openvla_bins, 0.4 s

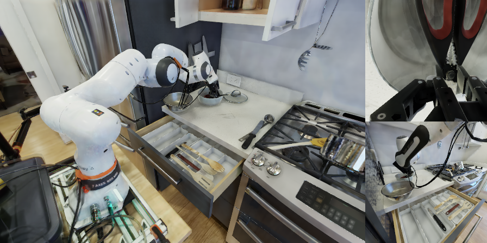R 243 -177 1246, 45 64 62, 40 -77 50, 23. Camera 637, -2 -82 -58

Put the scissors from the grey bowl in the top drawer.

119 83 89 120 112 120 0
